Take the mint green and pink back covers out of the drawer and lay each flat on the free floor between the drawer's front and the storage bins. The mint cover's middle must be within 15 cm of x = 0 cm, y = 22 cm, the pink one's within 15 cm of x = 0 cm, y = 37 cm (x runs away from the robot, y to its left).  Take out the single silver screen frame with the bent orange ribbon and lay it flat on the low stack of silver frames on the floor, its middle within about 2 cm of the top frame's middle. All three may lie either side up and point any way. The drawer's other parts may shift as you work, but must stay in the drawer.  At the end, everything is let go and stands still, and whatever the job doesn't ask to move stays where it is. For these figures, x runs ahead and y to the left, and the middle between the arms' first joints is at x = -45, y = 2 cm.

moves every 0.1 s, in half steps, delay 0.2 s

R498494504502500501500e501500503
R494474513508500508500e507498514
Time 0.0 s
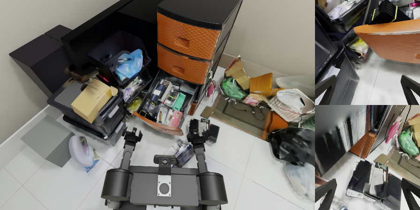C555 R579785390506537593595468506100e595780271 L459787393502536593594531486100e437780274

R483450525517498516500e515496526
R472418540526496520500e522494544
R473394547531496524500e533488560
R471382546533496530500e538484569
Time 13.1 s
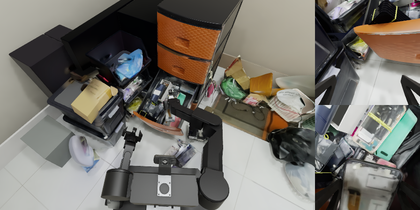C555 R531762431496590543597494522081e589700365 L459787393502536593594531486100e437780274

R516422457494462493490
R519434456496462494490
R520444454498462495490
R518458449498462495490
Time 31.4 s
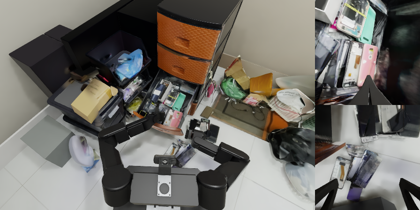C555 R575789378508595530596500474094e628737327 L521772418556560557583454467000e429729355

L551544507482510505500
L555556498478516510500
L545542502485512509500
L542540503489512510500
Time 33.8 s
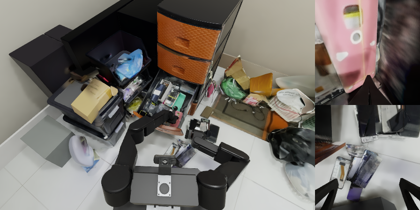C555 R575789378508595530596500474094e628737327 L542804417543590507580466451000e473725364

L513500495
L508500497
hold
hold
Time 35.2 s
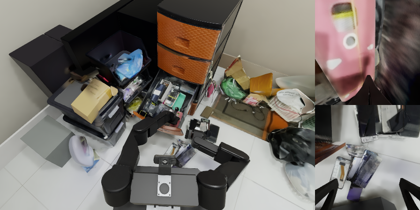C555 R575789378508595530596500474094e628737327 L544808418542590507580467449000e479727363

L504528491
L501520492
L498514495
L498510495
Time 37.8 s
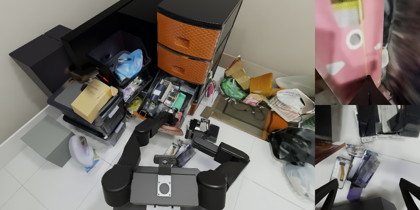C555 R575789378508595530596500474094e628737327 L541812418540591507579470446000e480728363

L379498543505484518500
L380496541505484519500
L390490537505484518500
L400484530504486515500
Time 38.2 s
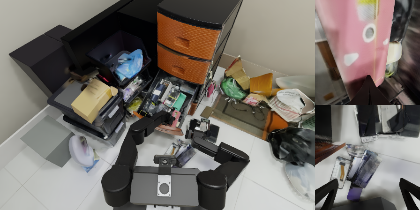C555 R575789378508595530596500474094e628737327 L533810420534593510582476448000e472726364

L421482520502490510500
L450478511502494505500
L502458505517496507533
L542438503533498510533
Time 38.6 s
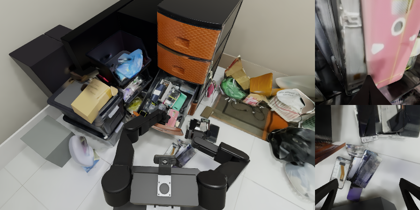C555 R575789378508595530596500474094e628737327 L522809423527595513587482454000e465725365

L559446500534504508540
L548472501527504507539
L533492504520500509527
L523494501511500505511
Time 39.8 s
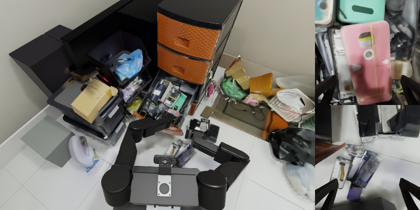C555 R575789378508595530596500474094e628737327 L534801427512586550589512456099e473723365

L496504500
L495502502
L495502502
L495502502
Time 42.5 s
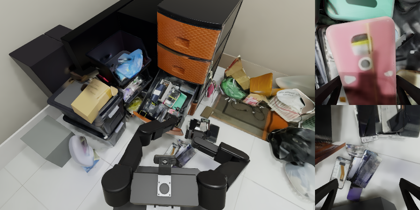C555 R575789378508595530596500474094e628737327 L535809430500585553590523462081e487727361

L503500499500500500481
L504496495499502497490
L507492494
L509488495495506487490
L506486496491510476490
L503482497489508471490
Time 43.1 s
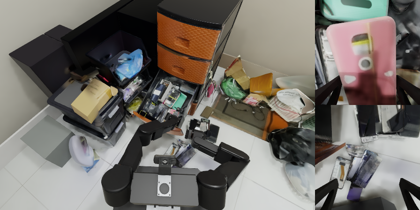C555 R575789378508595530596500474094e628737327 L537808429503585553589522459080e485727362

L505478498488508473490
L512466497490510474490
L512454497491508474490
L503438499495506482490
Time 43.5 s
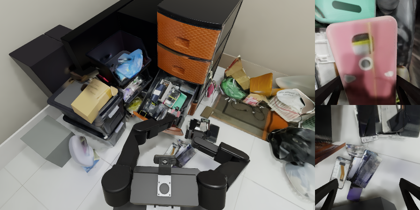C555 R575789378508595530596500474094e628737327 L539806427522586545588503452080e477726364

L491422505498502490490
L491438511501500494490
L488460519
L485484515
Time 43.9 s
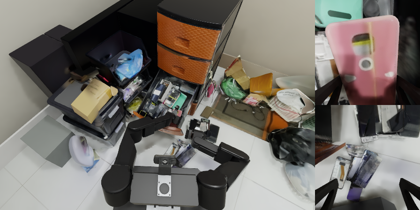C555 R575789378508595530596500474094e628737327 L542797425530586541585495448080e471723365

L483488514
L483488514
L481488514
L485488513
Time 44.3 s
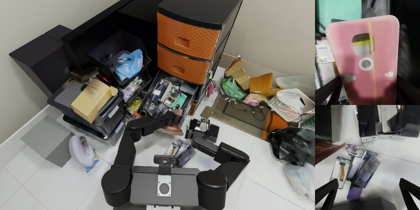C555 R575789378508595530596500474094e628737327 L542797425530586541585495448080e470722366

L492488509
L499490506
L501494503
hold
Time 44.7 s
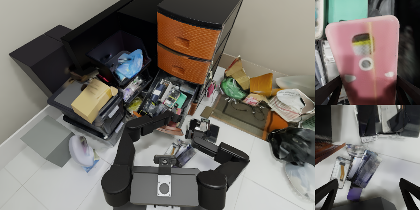C555 R575789378508595530596500474094e628737327 L540795426530586542586494449080e468722366

hold
L476460500498500499490
L454420500
L439390506502500496490
L441390500500500496490
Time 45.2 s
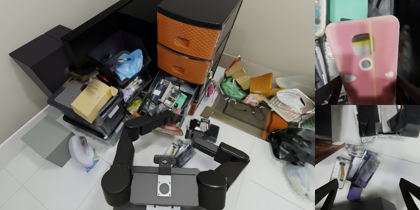C555 R575789378508595530596500474094e628737327 L535789426530587540586493450080e462718367

L445406485497502497490
L444414478497504497490
L439436480500502496490
L435456483500498496490
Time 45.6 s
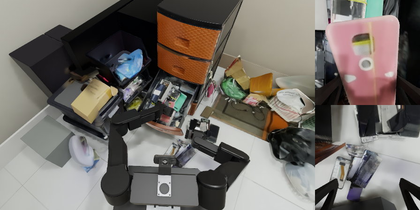C555 R575789378508595530596500474094e628737327 L523771426530587539587491452080e447708367

L437476475
L444490463500500496490
L448496454502496494490
L451508442500496496490
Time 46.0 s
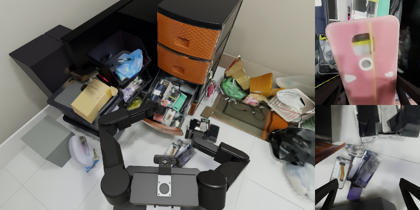C555 R575789378508595530596500474094e628737327 L508763422532586539588488454080e430704362

L477518453
L481524448497502497490
L475520443500498496490
L458526427497496497490
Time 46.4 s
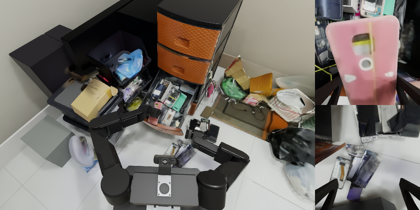C555 R575789378508595530596500474094e628737327 L500762415533585541589487456080e419704357

L472522449
L480520450499502497490
L474520445500500496490
L451532431496496498490
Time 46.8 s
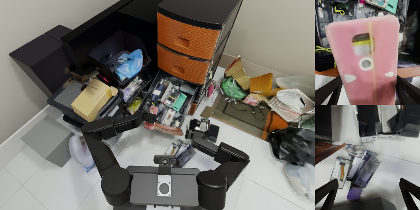C555 R575789378508595530596500474094e628737327 L494764406533584542590486459080e412706352

L465526454
L476526461
L467534461497506501490
L441550450493504506490
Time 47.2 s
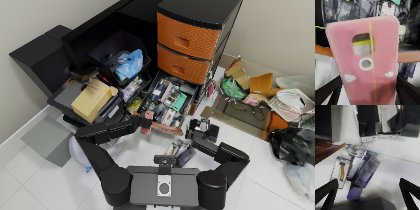C555 R575789378508595530596500474094e628737327 L487767397534583543590484460080e403708344

L453540469496500505490
L467546466493504506490
L466556463491508507490
L446570459489506510490
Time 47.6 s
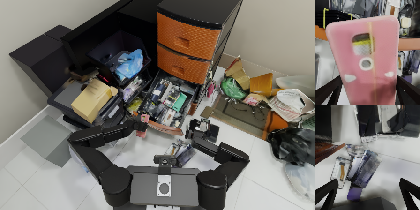C555 R575789378508595530596500474094e628737327 L478771392534584542590485458080e398708338

L453554473492500509490
L459556478492500509490
L461564474492504509490
L444582467488504512490
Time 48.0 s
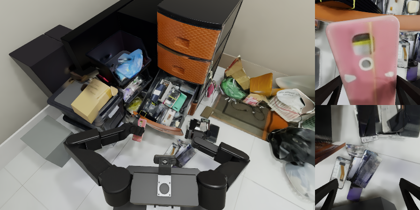C555 R575789378508595530596500474094e628737327 L472778388532587537589486456080e395708335

L452564475489500510490
L460560482492498509490
L465568480489502510490
L456590470485504513490
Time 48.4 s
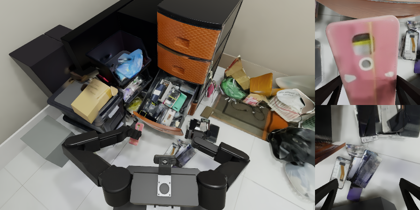C555 R575789378508595530596500474094e628737327 L466787384529590533588488454080e394709333

L466568477489502510490
L476566479489498510490
L485574480490500509490
L486596472486502511490
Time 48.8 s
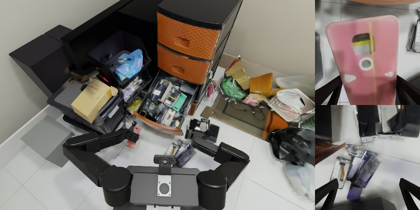C555 R575789378508595530596500474094e628737327 L459798382524593527588491454080e394712333

L498572475488502508490
L502568481491500507490
L498576484490498509490
L499594473485498509490
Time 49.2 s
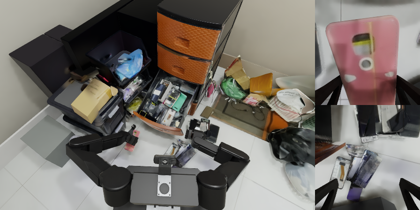C555 R575789378508595530596500474094e628737327 L456809380519595523589493455080e397717335

L502598470485496509490
L498594475486492511490
L501590478487494510490
L505590478485494509490
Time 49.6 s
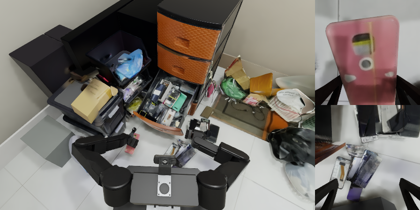C555 R575789378508595530596500474094e628737327 L454824377512598517592495460080e402724337

L500592480487490510490
L502588481487492510490
L502588479487492510490
L501582487489490510490
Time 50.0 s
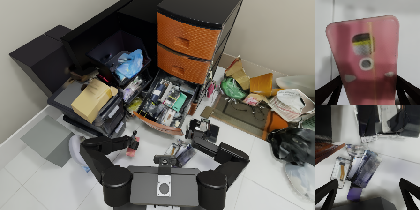C555 R575789378508595530596500474095e628737327 L453838376507599510594497467080e410732340

L505574485490492509490
L508556486491496505490
L506546487495498502490
L505542489
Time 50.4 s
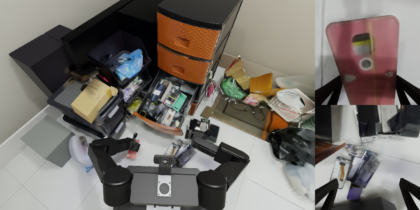C555 R575789378508595530596500474095e628737327 L453849375502600505596500473080e417739341

L509542484
L513538484
L517532486
L515528487
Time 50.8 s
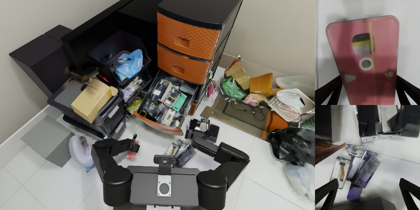C555 R575789378508595530596500474095e628737327 L451854375501600504596500474080e420742341

L513528486
L515528487
L515530485
L517524486
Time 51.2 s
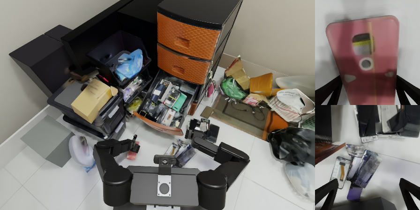C555 R575789378508595530596500474095e628737327 L451857375501600504596500474080e422744341

L516518483
L517514486
L517514486
L517514486
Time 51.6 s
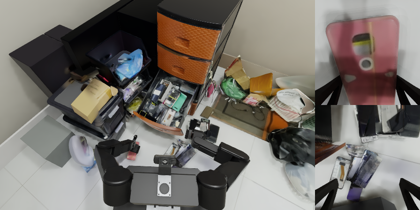C555 R575789378508595530596500474095e628737327 L451858375501600504597501474080e424745341

L515514485
L515510487
L508506492
hold
hold
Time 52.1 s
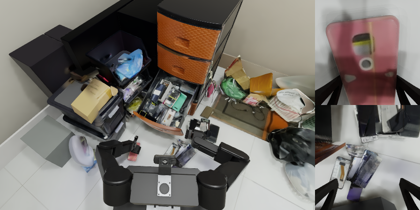C555 R575789378508595530596500474095e628737327 L453860374501600503596500473080e425746341

hold
L501500498500500500518
L500500500500500500518
L500500500500500500515
hold
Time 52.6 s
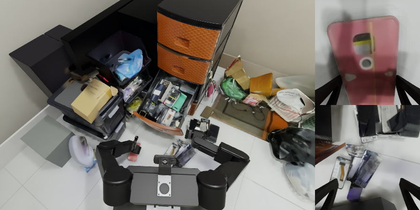C555 R575789378508595530596500474095e628737327 L453860374501600503596500473095e425746341

hold
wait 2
L502488501
L501476498
L502432501
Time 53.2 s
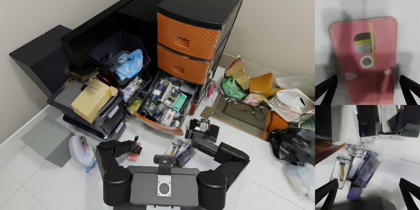C555 R575789378508595530596500474095e628737327 L453860374500600504596500474096e423745341

L489394506
L478370515510500498500
L486372507515498496500
L497378486517498492500
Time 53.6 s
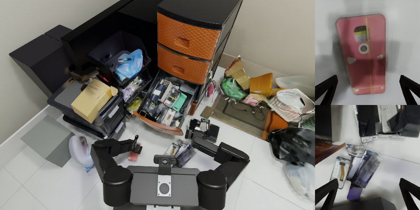C555 R575789378508595530596500474095e628737327 L453845373500600505597501475096e415738340

L496378483521498492500
L490372487527496492500
L487370485533492490500
L486380477535492489500
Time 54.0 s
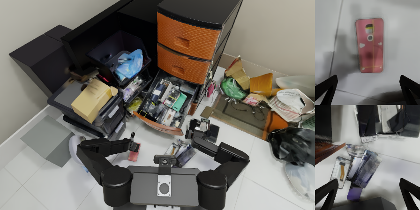C555 R575789378508595530596500474095e628737327 L450824369501599517598502479096e401727334

L484388471534492491500
L483404460532492492500
L485410459533492490500
L488442473518494493500
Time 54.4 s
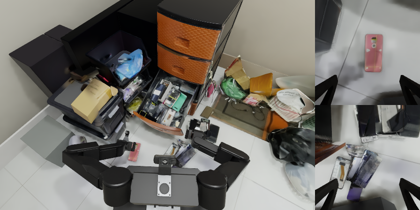C555 R575789378508595530596500474095e628737327 L448805367503592539599502486096e391719325

L493474486
L496490500
L493492501
L493494501
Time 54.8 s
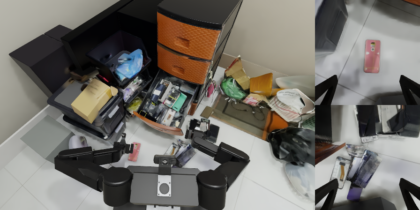C555 R575789378508595530596500474095e628737327 L447797363506587549599500489096e386716318

L494494499
L492496499
L494498499
hold
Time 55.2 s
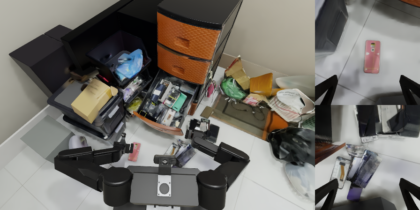C555 R575789378508595530596500474095e628737327 L446796363506587550599500489096e386716317

hold
hold
Re504474517
Re506448531
R504490506504496495500e507432538
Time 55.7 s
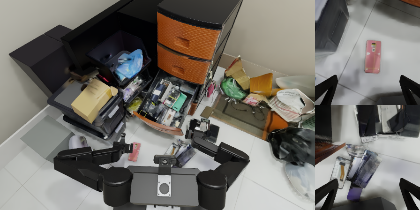C555 R574790378507596528596501472095e628735329 L446796363505587550599500490096e386716317

R504492502e506430535
R507494499e504426537
R513488506503500493500e503416538
R517482512505500493500e500408541
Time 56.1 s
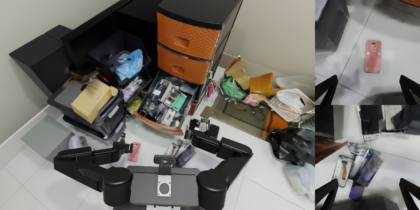C555 R573791377505596527597502474095e629726334 L446796363505587550599500490096e386716317

R519488512505502493500e495402541
R514496504504502495500e494408539
R508496501
R509490510
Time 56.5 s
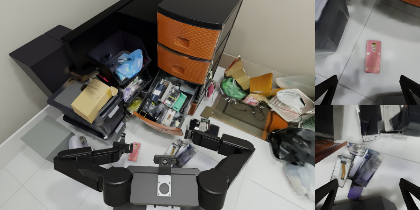C555 R574790377507596527597500475095e629719337 L446796363505587550599500490096e386716317

R507496505e493434527
Re492436529
R515486520506500492500
R504498506
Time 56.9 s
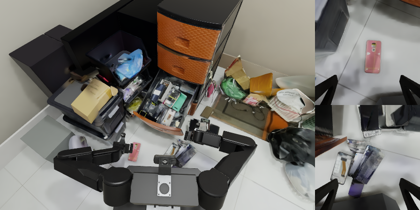C555 R574789377507595529597500476095e629713340 L446796363505587550599500490096e386716317

R497506492
R495506496
R497504497
hold
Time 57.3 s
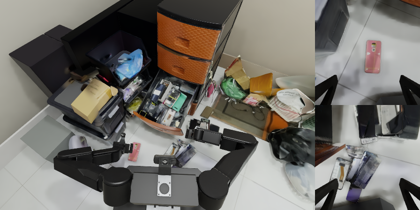C555 R575789378508595529597500474095e629709341 L446796363505587550599500490096e386716317

hold
R498498504
R498496504
R498496504
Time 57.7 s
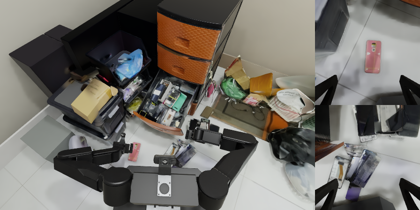C555 R575789378509595529597499474095e629709341 L446796363505587550599500490096e386716317

R497498501
hold
hold
hold
